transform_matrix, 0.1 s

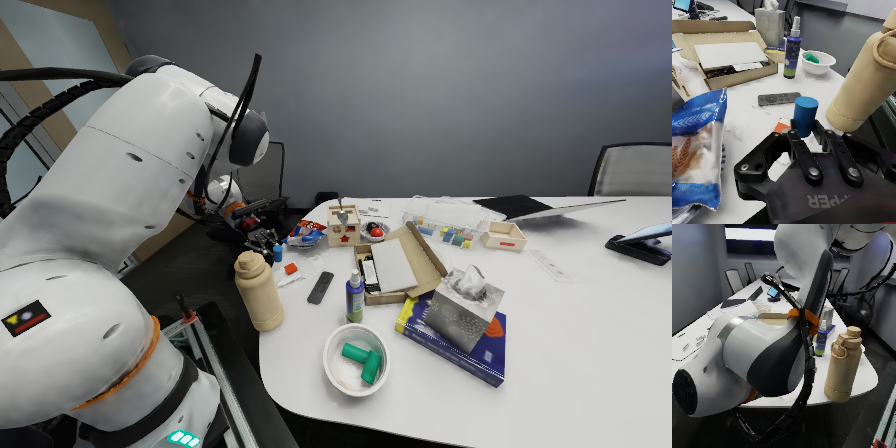R 355 240 104, 14 -87 -47, -98 -20 8, 30. Camera 132 -327 570, 58 62 -53, 71 -70 -4
matrix: 0.162 -0.977 0.140 0.355 -0.444 -0.198 -0.874 0.240 0.881 0.079 -0.466 0.104; gripper: 0.030

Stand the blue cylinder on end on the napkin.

matrix: 0.091 -0.982 0.168 0.348 -0.323 -0.189 -0.928 0.252 0.942 0.031 -0.334 0.080; gripper: 0.000
